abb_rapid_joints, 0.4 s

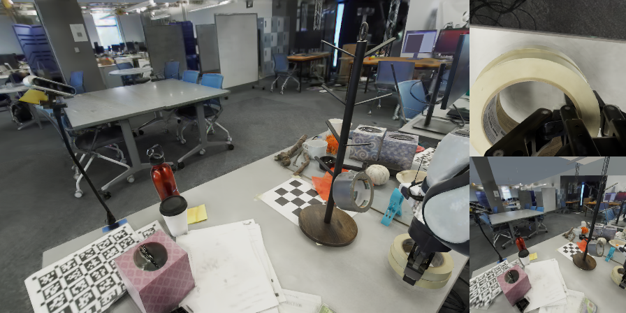R joints 27 26 -24 -141 38 163 -33, 461 -27 41, 1 0 -100, -3 100 0, 22. Camera 441 472 539, 70 -55 -46, -64 -77 -6
MoveAbsJ [26.9,26.5,-23.8,-141.0,38.2,163.0,-33.1], vmax, fine, tool0;
g_MoveTo 21.6;

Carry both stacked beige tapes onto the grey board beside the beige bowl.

MoveAbsJ [19.0,27.4,-26.1,-138.8,36.7,160.5,-39.9], vmax, fine, tool0;
g_MoveTo 0.0;
